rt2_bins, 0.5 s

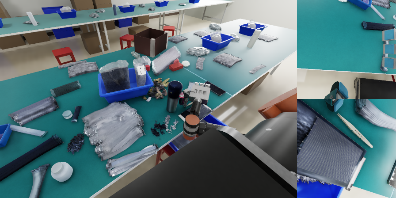R 492 -608 32, 3 -10 -99, 0 99 -10, 140, tips -101 -32 150, -162 -198 129, -133 -217 126, -104 -236 124. L 289 569 192, 29 18 -94, 68 -73 7, 102, tips -103 47 144, -132 167 143, -104 184 141, -73 195 139. Base. Head -32 44. Camera 119 -31 649, 61 -38 -69, -53 -85 1

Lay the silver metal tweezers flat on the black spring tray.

0 128 128 125 128 128 128 1 128 128 128 128 128 128 128 128 128 128 128 128 128 128 128 128 128 128 75 128 128 128 128 128 128 128 128 128 128 128 128 128 128 128 128 128
